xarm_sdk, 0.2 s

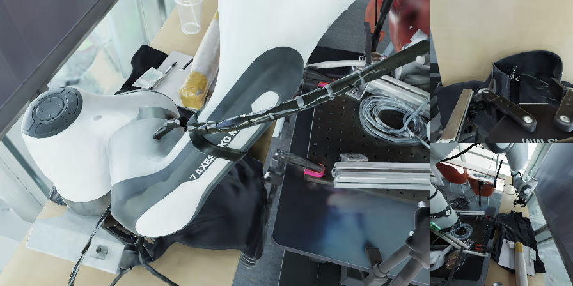R 578 397 119, 0 -1 -100, 100 6 0, 88. Camera 336 586 749, 19 -56 -81, -95 -32 0
arm.set_servo_cartesian([578.2, 396.7, 118.8, -179.8, 0.4, 93.5])
arm.set_gripper_position(842)

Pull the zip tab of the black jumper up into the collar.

arm.set_servo_cartesian([576.1, 398.6, 118.8, -179.6, 0.0, 93.3])
arm.set_gripper_position(846)
